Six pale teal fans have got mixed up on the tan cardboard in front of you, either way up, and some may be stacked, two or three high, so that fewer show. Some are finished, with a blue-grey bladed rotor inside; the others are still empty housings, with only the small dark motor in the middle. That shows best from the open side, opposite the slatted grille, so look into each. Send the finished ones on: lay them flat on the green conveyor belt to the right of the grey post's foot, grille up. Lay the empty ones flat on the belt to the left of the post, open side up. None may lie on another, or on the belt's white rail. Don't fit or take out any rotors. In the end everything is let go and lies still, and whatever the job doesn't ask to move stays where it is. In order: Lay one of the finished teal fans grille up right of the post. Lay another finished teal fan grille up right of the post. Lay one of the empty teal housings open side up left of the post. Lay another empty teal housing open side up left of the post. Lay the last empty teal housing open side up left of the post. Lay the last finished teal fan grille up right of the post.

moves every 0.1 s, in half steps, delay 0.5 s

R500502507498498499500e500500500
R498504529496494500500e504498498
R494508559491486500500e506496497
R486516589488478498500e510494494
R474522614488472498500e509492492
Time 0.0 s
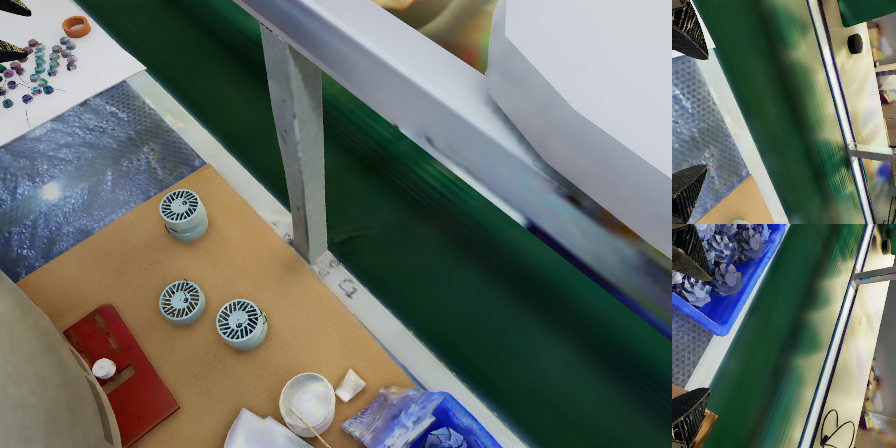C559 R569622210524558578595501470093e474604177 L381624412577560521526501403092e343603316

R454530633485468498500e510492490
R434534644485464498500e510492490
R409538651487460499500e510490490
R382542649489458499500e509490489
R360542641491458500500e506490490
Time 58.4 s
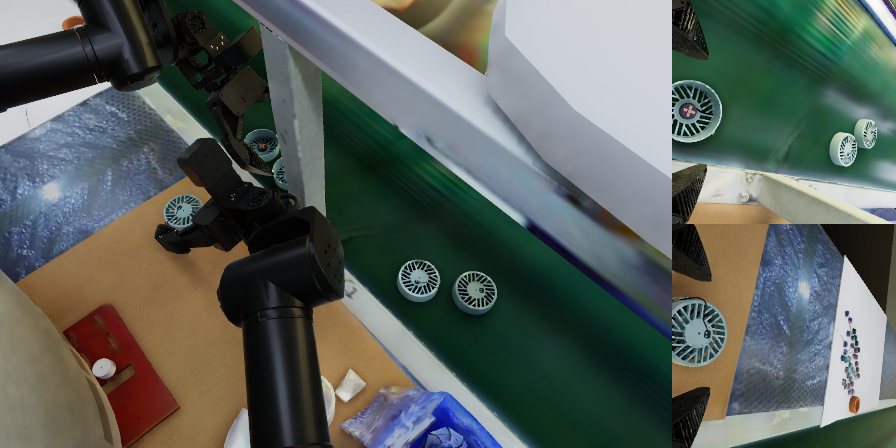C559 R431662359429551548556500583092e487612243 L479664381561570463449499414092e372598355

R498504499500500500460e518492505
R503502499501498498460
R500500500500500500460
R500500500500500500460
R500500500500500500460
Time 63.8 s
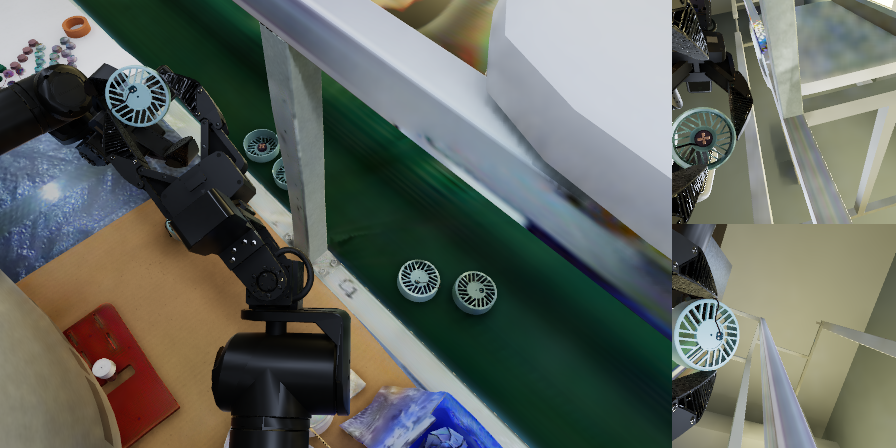C559 R441591350439472574579471554065e478617218 L445597353559428464436431534092e360608332

hold
L501494494
L502488488
Re526494499 L502484488
Re532494500 L502486488e476488505
R497504501 L501488489e471482511
L502496485
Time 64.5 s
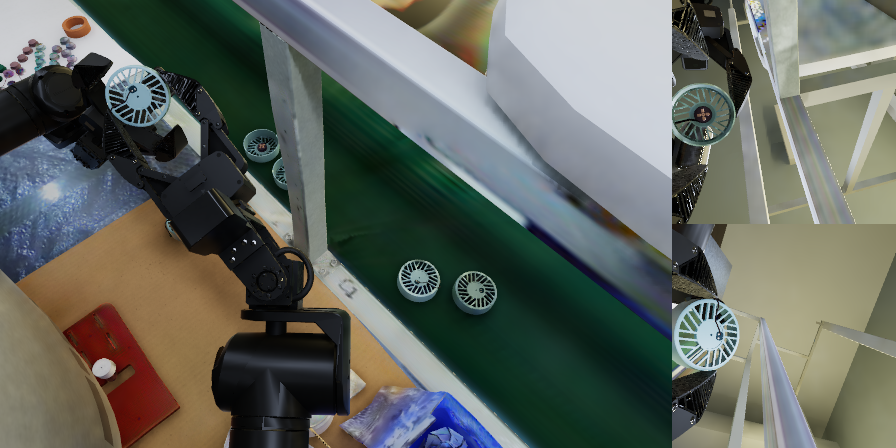C559 R441591350439472574579471554065e478617218 L443595353558426467435433536092e359608331

L503494486499500502484
Re532492500 L501494489499500502484e482488508
Re535492499 L500494491500500500487e479482513
R498504499 L502500488501502503494
L504498489
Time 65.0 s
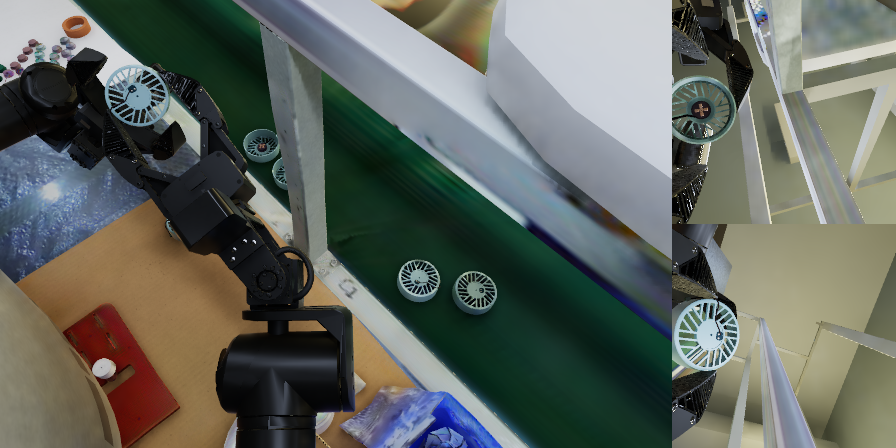C559 R440591351439472574579471554065e482617218 L444591351558426467435433536092e356607331

L503496490
L501498494500500500460e492492507
Re519494499 L501500498500500500460e492492509
Re516496500 L499502497500502500460
L499500497500502500460
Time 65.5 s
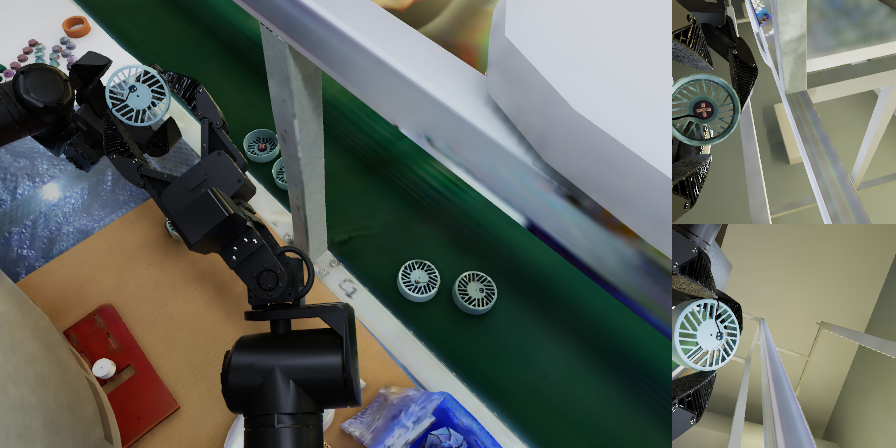C559 R441591351438472574579471554065e485616218 L445590349559426467435433536076e353605332

L501500498500502500460
L501500498499500502460
R500502500498500499514
R500502500498500499512
R500502500500500500510
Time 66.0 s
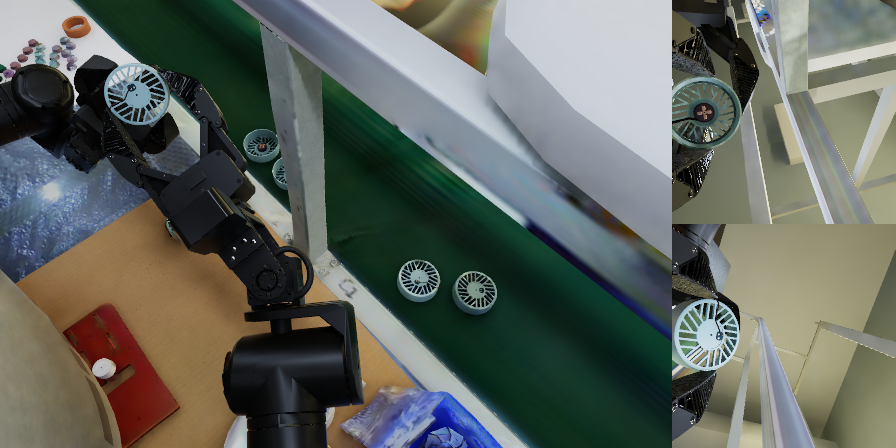C559 R440590351439471574579471554065e487615218 L445589348558426467435433535063e352604332

R498494499
R498494499
R498494499
hold
hold
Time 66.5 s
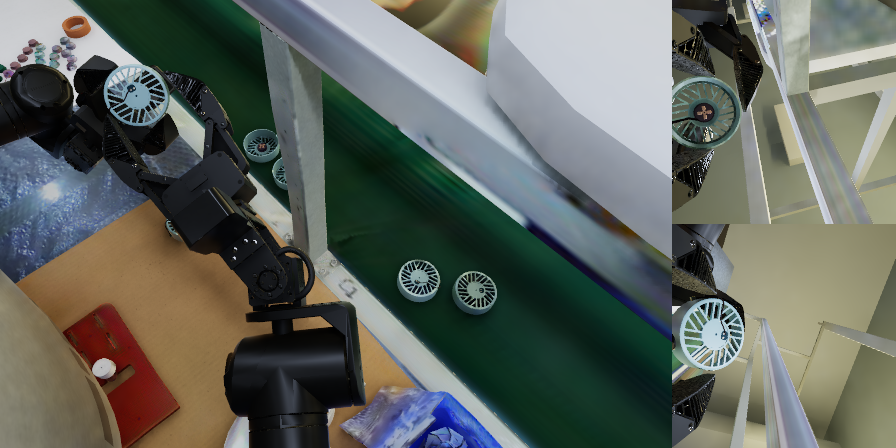C559 R441591351439473574579471554075e487615218 L445589348559426467435433536063e351604332

R501496498500500500516 L498502503
R503494495500500500516 L497504505
R504496493500500500513 L498508508
R504496493498500499506 L498508508
R504496493 L499508506
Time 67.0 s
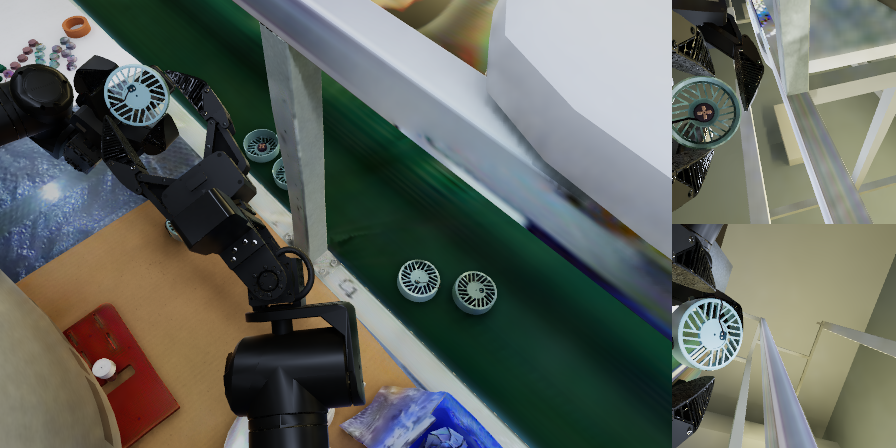C559 R441591351439472574579471554076e487615218 L445589348559426467435433536063e352604332

R504496493 L499508506e499490518
R504498493 L499508506e498490520
R505500496e515494495 L498506503
R504500498e514496496
hold
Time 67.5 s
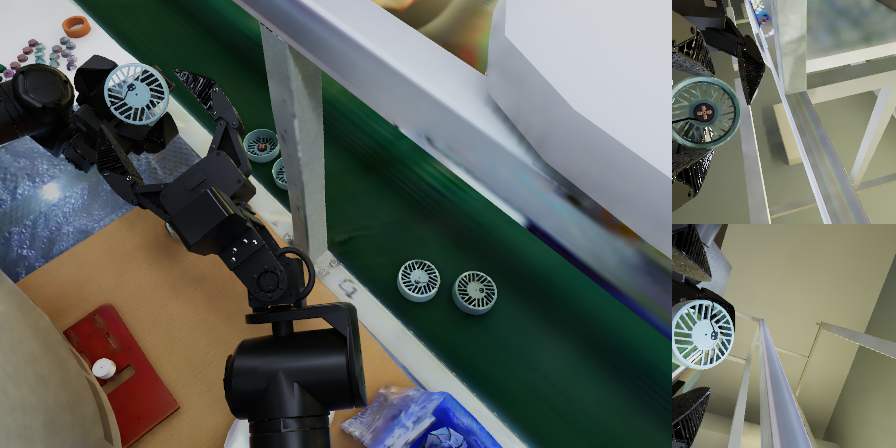C559 R441589349438472574578471555092e488615217 L444590349559426467435433535063e352604333

hold
hold
hold
hold
hold
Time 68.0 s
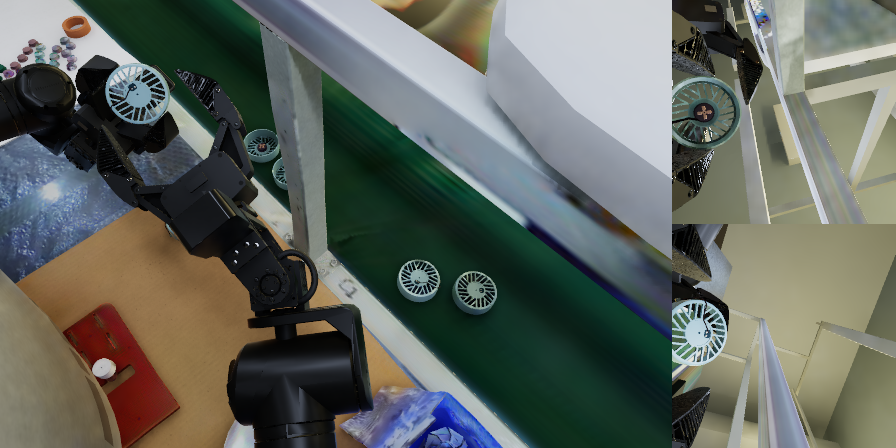C559 R441589348438473574579471555092e490614216 L444591350559426467435433535063e351602336

L506508494505502503490e504500505
L524528479518506513490e505496515
L543556465534508524490e506490526
L555590456553510537490e507484536
L555624460568512546490e509478544
L544652484581512548490e510472552
L528672520591510550490e510466554
L509680569600506550490e509460553
L492666622604504548490e507456552
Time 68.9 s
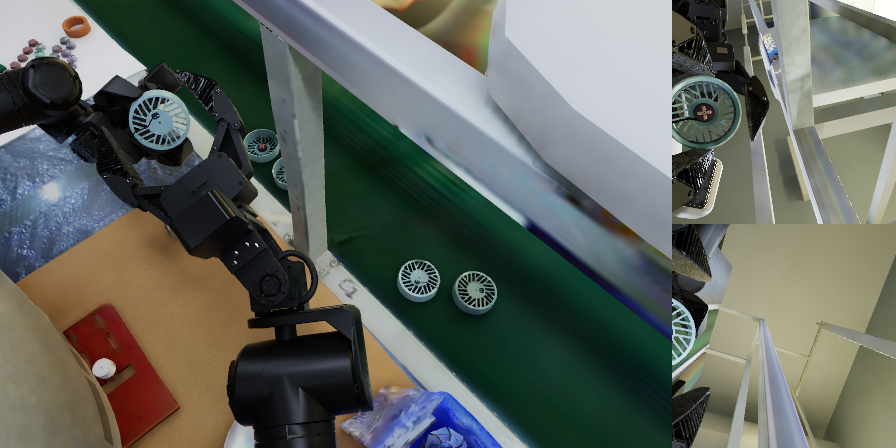C559 R441589348438473574579471555092e490614216 L452604344568448449451415520064e353600340

L479634665604502543490e506454550
L473594696602500535490e505454544
L469552708594498528490e502456538
L469516699584498523490e501460531
L476488671571498517490e501466523
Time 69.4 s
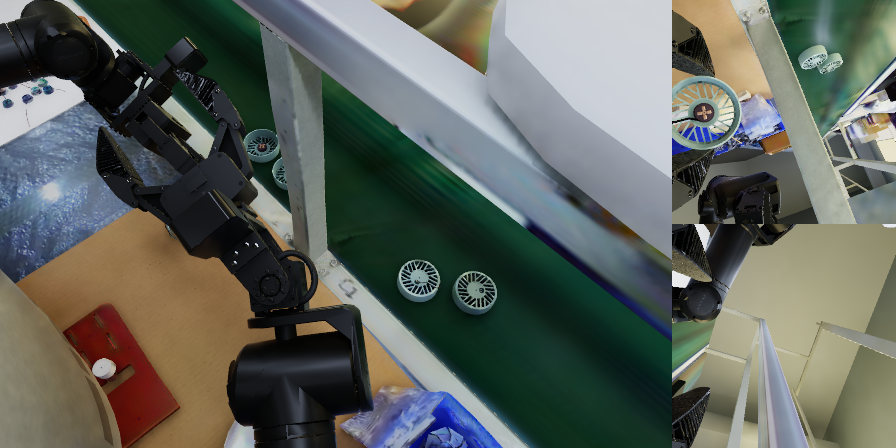C559 R441589348438473574579471555092e490614216 L457650355569537438494418444064e354592352

L484476629553498512490e499474518
L492480574531500506490e501484510
L497490526510502503490e500494504
hold
hold
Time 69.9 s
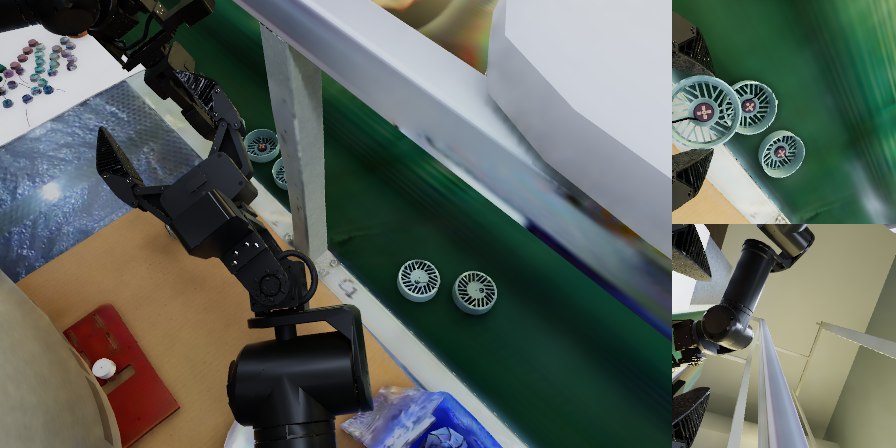C559 R441589348438473574579471555092e490614216 L449664407553585493510486401064e355582361

hold
hold
L501514498
L501526498
L501532498
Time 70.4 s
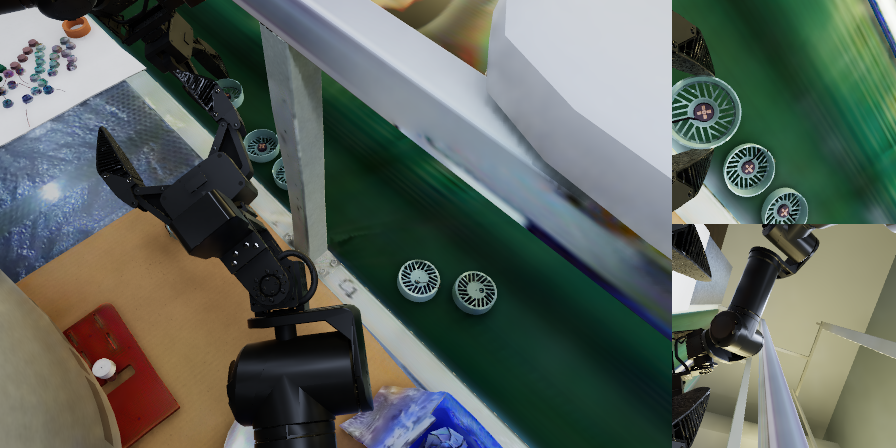C559 R441589348438473574579471555092e490614216 L448661416550586504509499400064e356580363

L500530500
L500524500
L500524500
L502528501
L501530498
L501528498
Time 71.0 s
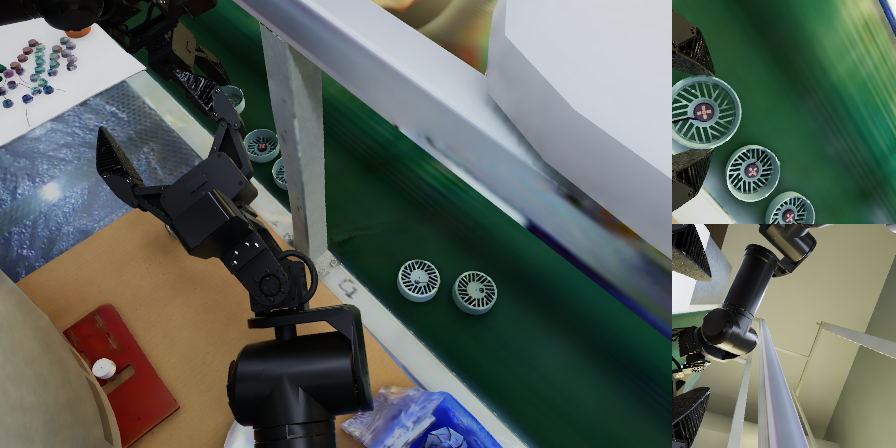C559 R441589348438473574579471555092e490614216 L448666416550587504509499400064e357582363

L501524498
L503514499
L503504499501500498514
L502500501501500498513
L500500500500500500511
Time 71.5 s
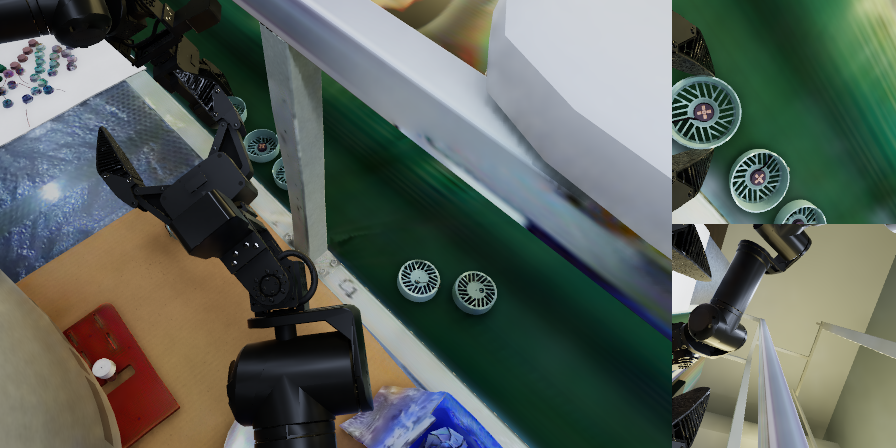C559 R441589348438473574579471555092e490614216 L447673416550587504509499400064e358584361

L502496501500500500506
hold
hold
hold
hold
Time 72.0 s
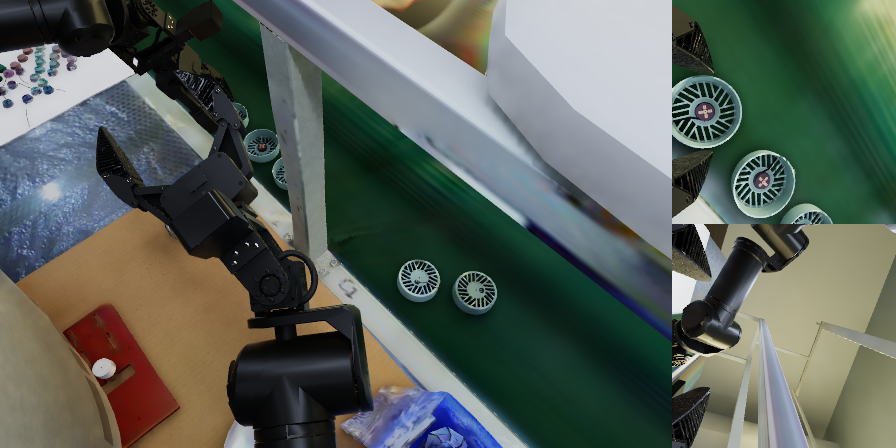C559 R441589348438473574579471555092e490614216 L447675416550586504509500400074e359586361

L500488500500500500516
L500476500500500500516
L501468503501500498513
L501470503500500500506
L499470502
L502468501
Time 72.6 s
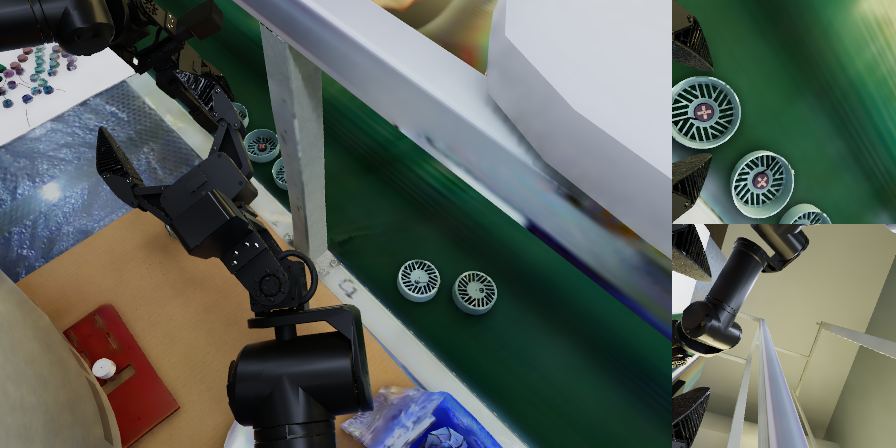C559 R441589348438473574579471555092e490614216 L448674416550587504509499400078e359585361

L502470504
L501486503
L500496500
hold
hold
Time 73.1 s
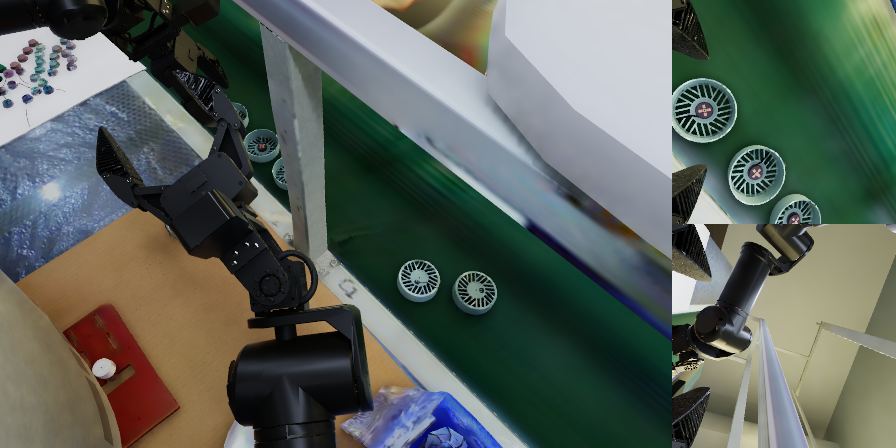C559 R441589348438473574579471555092e490614216 L448667416550587504509499400092e357582362

hold
R497510505498500499500e498502503
R489540519489500496500e495502509
R479580536474500492500e491504520
R471610548465498489500e489506528
R468636548458498485500e486506536
R468652544454498483500e484504539
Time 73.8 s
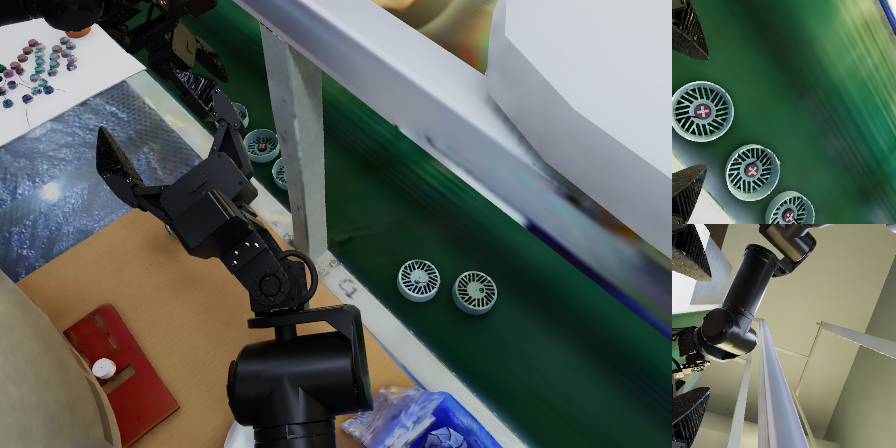C559 R441589348438473574578471555092e489614217 L448665416550587504509499400092e356581363

R472660533451500481500e482504543
R476660521451500481500e482502543
R483646506453500482500e483500541
R490632497456502484500e485500538
R496602491464502486500e487498532
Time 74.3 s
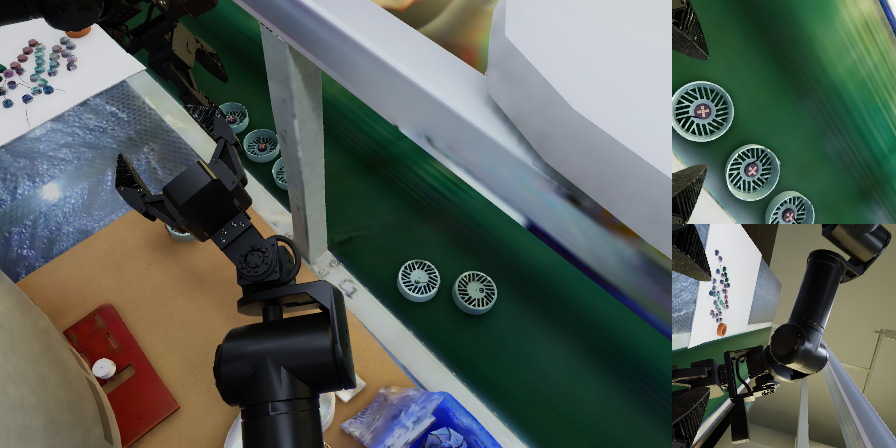C559 R435620359437506577576482563092e487615223 L448665416550587504509499400092e356581363

R499576490473500487500e490498526
R500542496486500492500e493498517
R498516499e496500507
R501506498
hold
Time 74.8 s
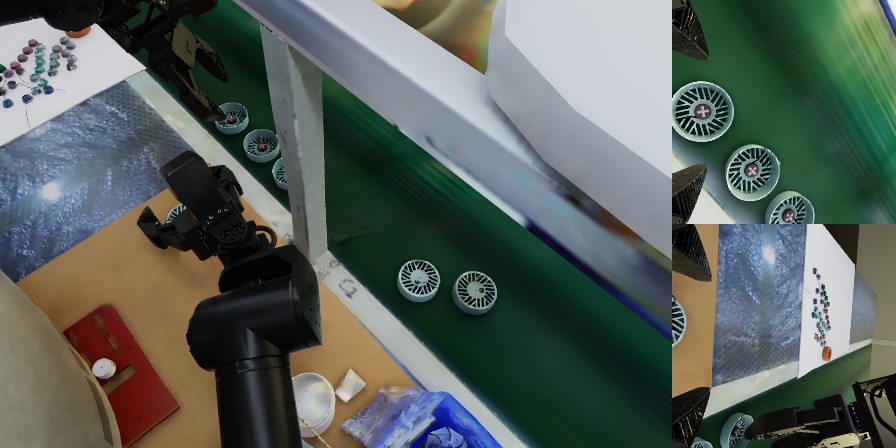C559 R432657360442547567575498566092e483616231 L448665416550587504509499400092e356581363

hold
hold
R499512497
R498524496
R497530494
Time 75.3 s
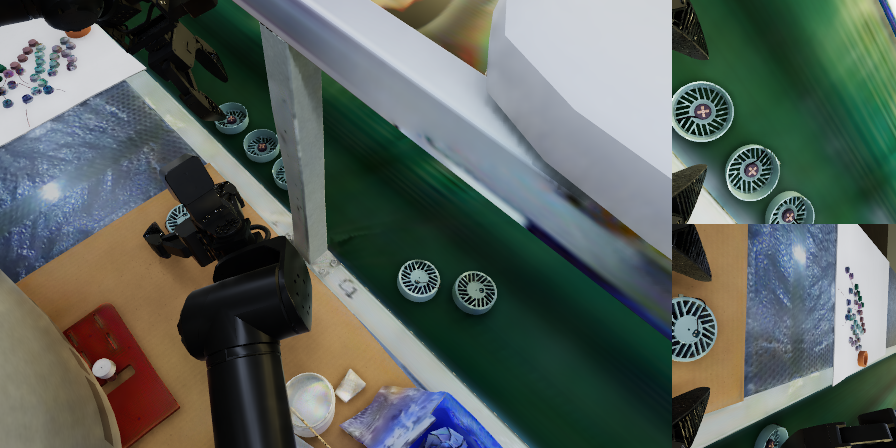C559 R432663359444552564575499566092e482615234 L448665416550587504509499400092e356581363

R497526494e517496503
R498522496499500502484e521494507
R503520499498500499484
R502518501498500499487
R499516502500500500494
R499510502
R500504500500500500460e517494507
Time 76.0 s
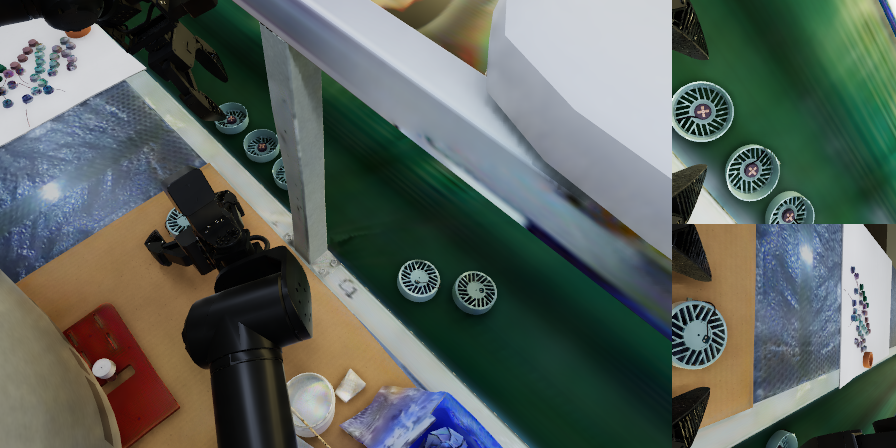C559 R431668358444552564575500566090e483615234 L448665416550587504509499400092e356581363

R497498501500498500460e518494505
R503500502501498498460
R502500501501500498460
R500500500500500500460
R500500500500500500460
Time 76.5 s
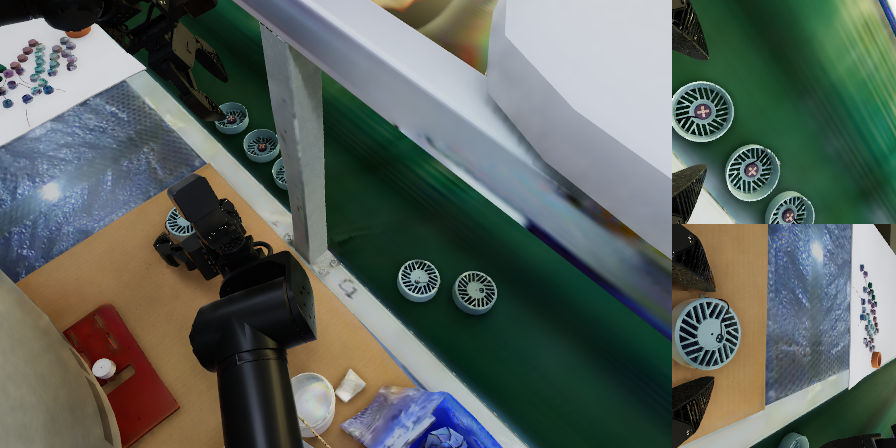C559 R431671358444553564576501565070e484615235 L448665416550587504509499400092e356581363

R500488500
R502476501
R501466503
R502466504
R501470503e523492504
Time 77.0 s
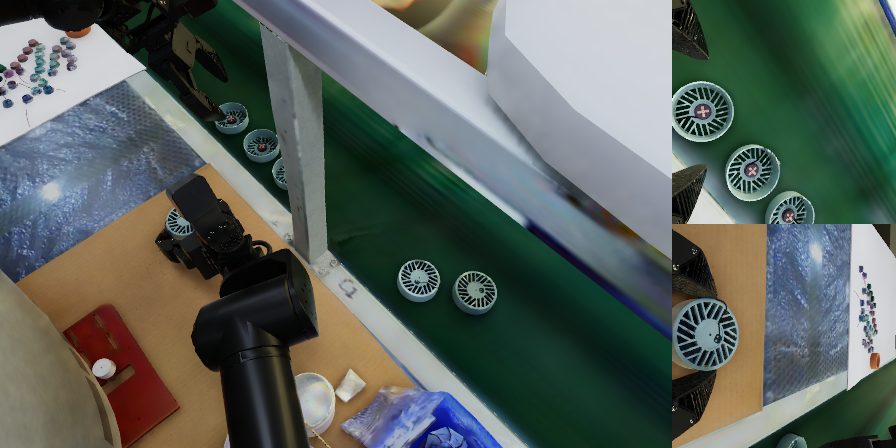C559 R431671358444553564575500566065e486614235 L448665416550587504509499400092e356581363

R501482503e522492506
R502494501
hold
hold
hold
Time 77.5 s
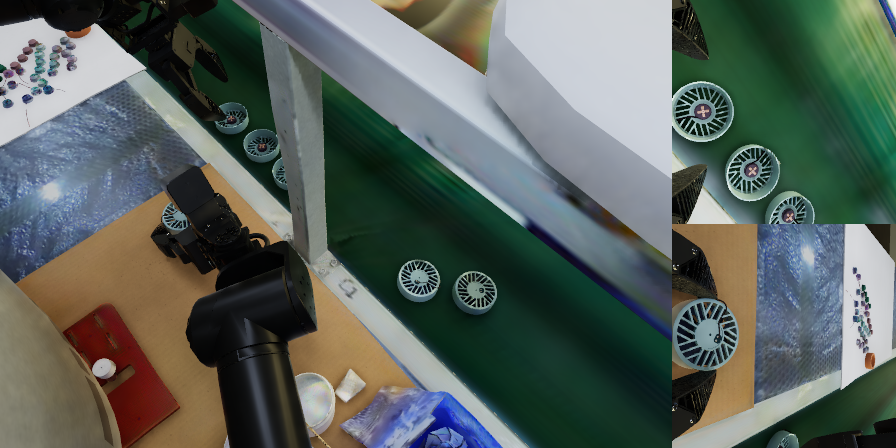C559 R431665358444553564575501566065e487614235 L448665416550587504509499400092e356581363

R510498490500500504490e503502486
R539496460498502512490e510504450
R579494418495506518490e518504404
R611488382495506520490e522496365
R621476357497504517490e522480349
R617470343497500510490e523464350
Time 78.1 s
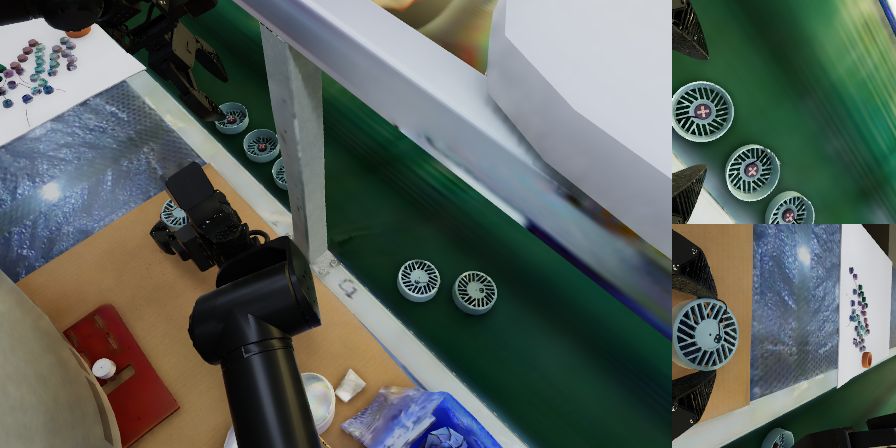C559 R432664358443552564575501567065e490613230 L448665416550587504509499400092e356581363

R593460348498492503490e521452367
R567462375498490499490e517452397
R537474422499494497490e511466437
R513490468e503486474
R501496494
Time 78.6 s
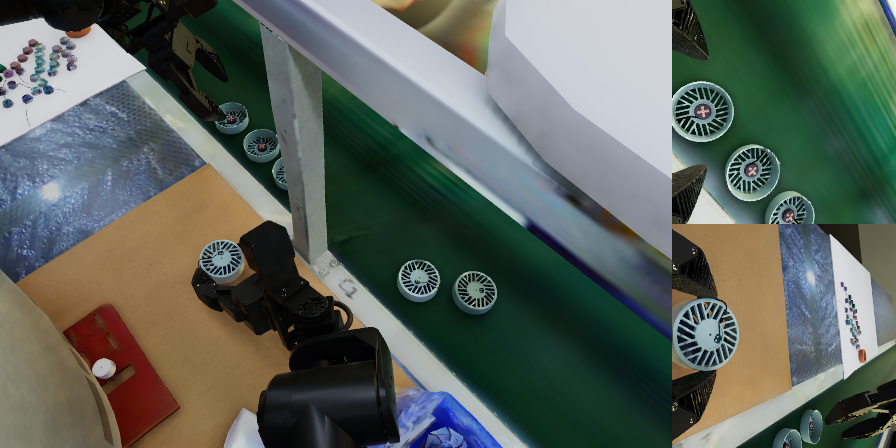C559 R456659327436546562574514566065e495610206 L448665416550587504509499400092e356581363

hold
hold
hold
hold
R519504515501506498490e498506508
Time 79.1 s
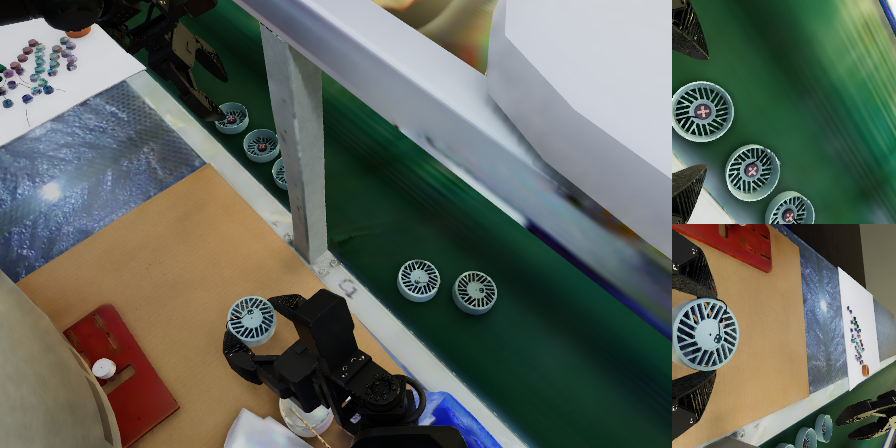C559 R465654310434547558571514569065e498603190 L448665416550587504509499400092e356581363

R575518559502522492490e495516529
R650532609503544486490e494530559
R712534637504560481490e495536585
R742530641503570483490e494534603
R743522627502572488490e495528614
R717518603500566493490e494518616
R675516577499556497490e494510607
R623512554498542499490e495502585
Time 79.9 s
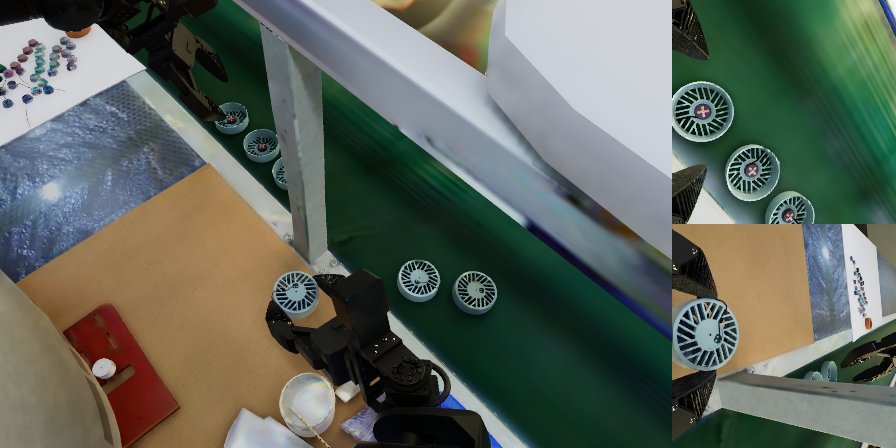C559 R492660328457550575588506547065e496607200 L448665416550587504509499400092e356581363

R570512531496526502490e497498554
R529502514499510502490e501498523
R510500503
hold
hold
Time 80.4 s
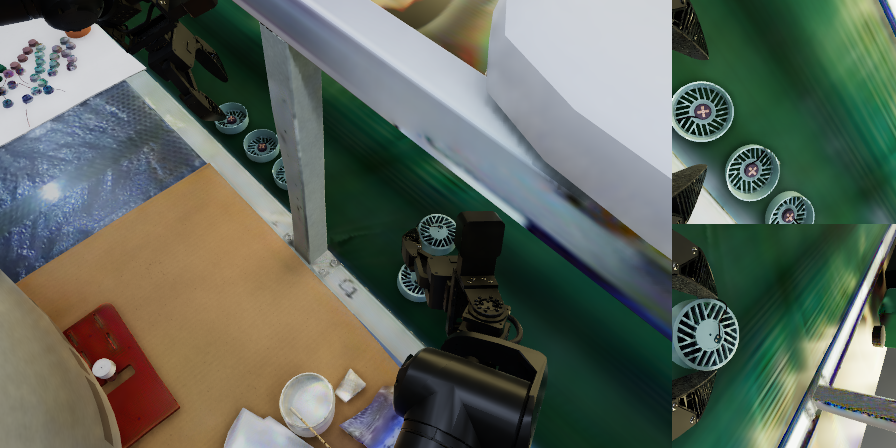C559 R541666352505553585600499495065e495612222 L448665416550587504509499400092e356581363

hold
R502512501
R502524501
R498532499
R497532501
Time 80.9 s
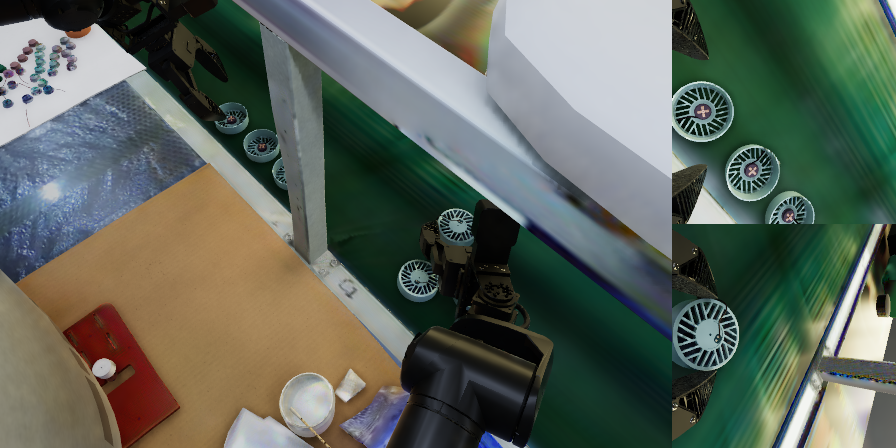C559 R545666353508553584600500490065e494612228 L448665416550587504509499400092e356581363

R497528501e517492498
R498516499500500500514e519492495
R499508497498498499512
R498502499500500500510
R500500500500500500505
hold
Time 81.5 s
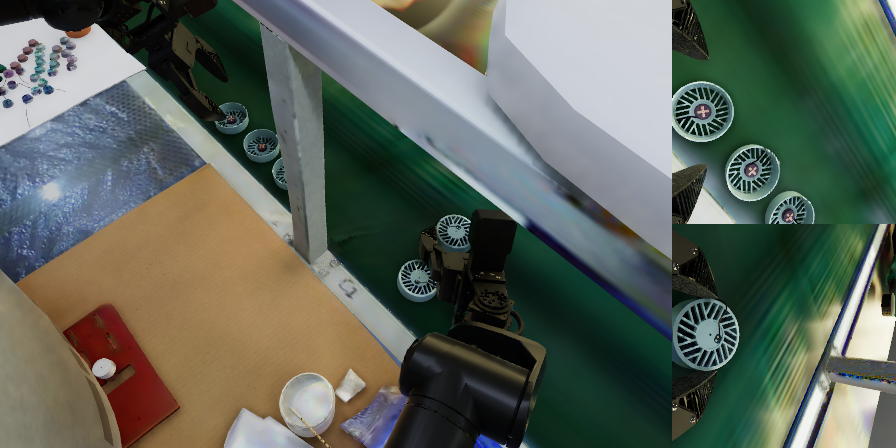C559 R545672354508552585599501490065e495612229 L448665416550587504509499400092e356581363

hold
hold
hold
R498490499500500500516
R500476500500500500516
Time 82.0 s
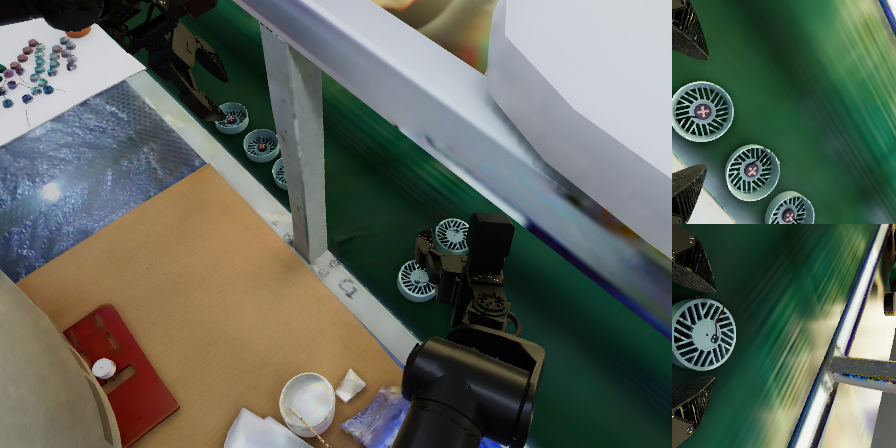C559 R545673354508553585600500490076e496611228 L448665416550587504509499400092e356581363

R500470500500500500513
R503470499500500500506
R501470498e516494484
R501470498e519492483
R500474500
R499474495
R499476486
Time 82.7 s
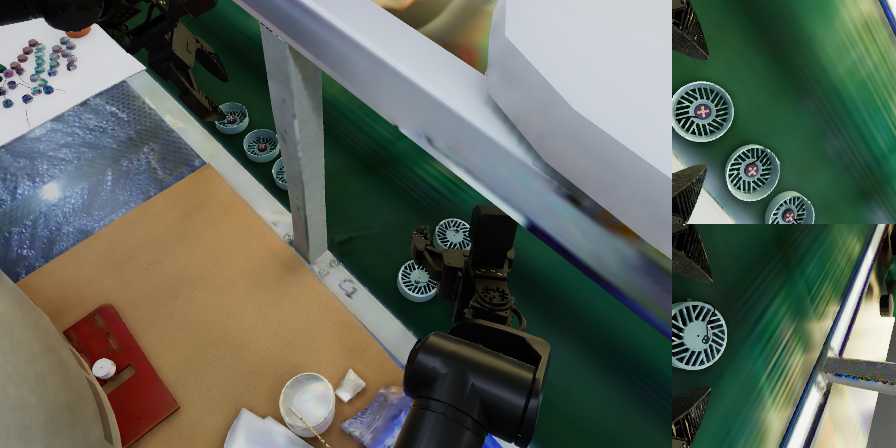C559 R545668354508553584600500491092e497611227 L448665416550587504509499400092e356581363

R502478480
R500478479
R500478479
R500478479
R499482481
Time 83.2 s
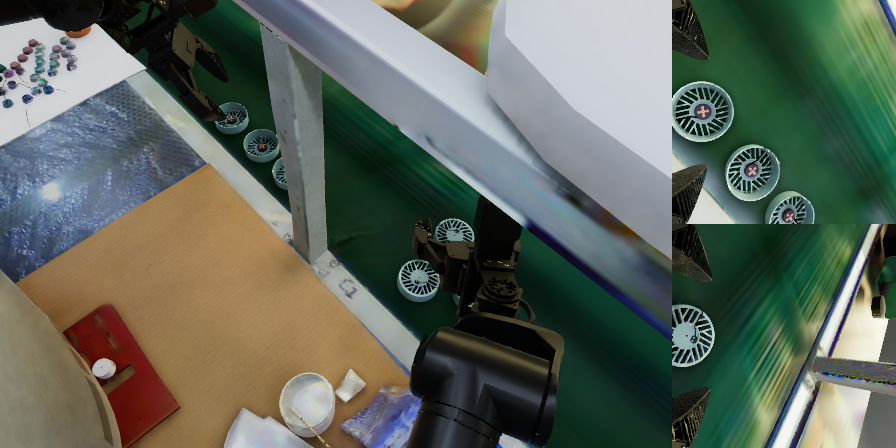C559 R544661352508553585600500491092e500610223 L448665416550587504509499400092e356581363

R500490491
R502498497
hold
hold
hold
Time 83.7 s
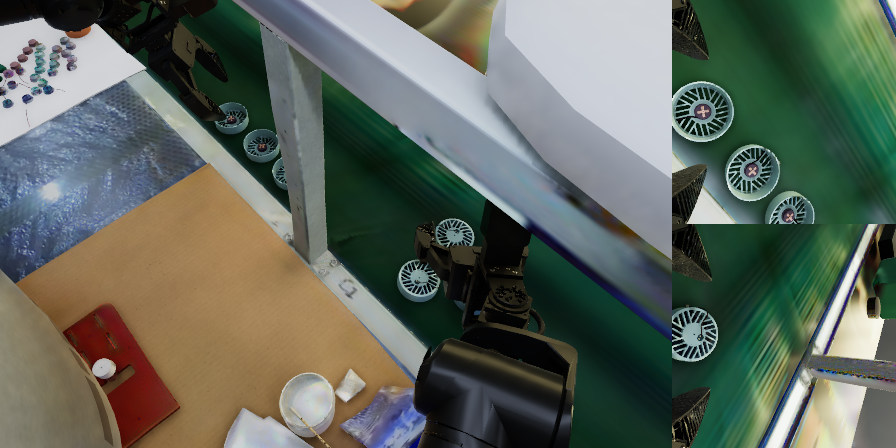C559 R544656348508553585600500491092e500610219 L448665416550587504509499400092e356581363

hold
hold
hold
hold
hold
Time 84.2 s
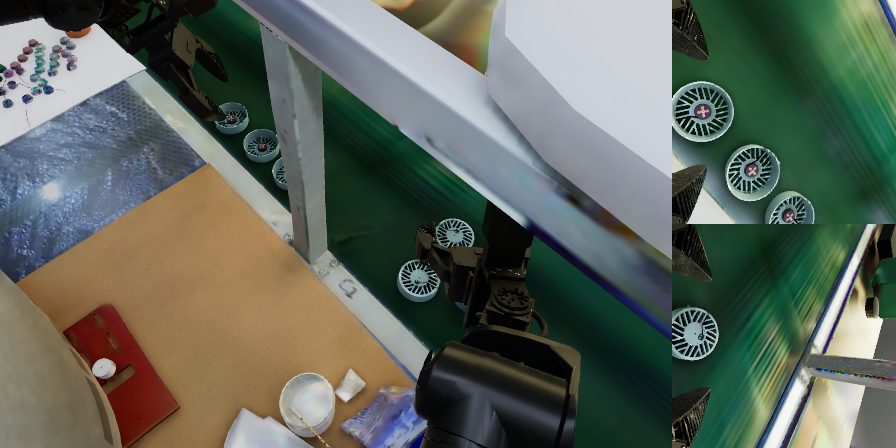C559 R544655347508553585600500491092e500610218 L448665416550587504509499400092e356581363

hold
hold
hold
hold
hold
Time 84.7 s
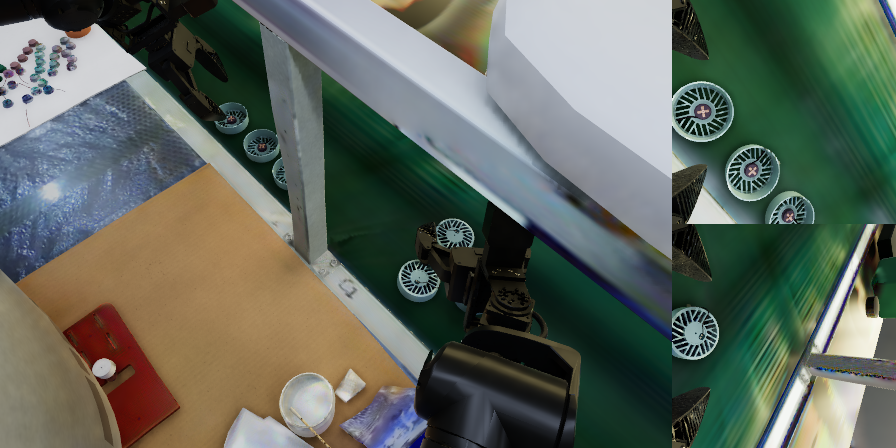C559 R544655347508553584600500491092e500610218 L448665416550587504509499400092e356581363

done
